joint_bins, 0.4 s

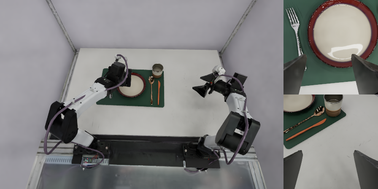R joints -24 79 48 -12 -73 -40, 337 -287 195, 60 78 -19, 79 -61 -2, 86. L joints -30 84 60 -16 -17 -13, 372 150 162, 78 -9 -62, -13 -99 -1, 72. Camera -166 15 950, 49 2 -87, 3 -100 -1

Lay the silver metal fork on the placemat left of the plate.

128 128 128 128 128 128 255 103 126 148 114 111 122 255
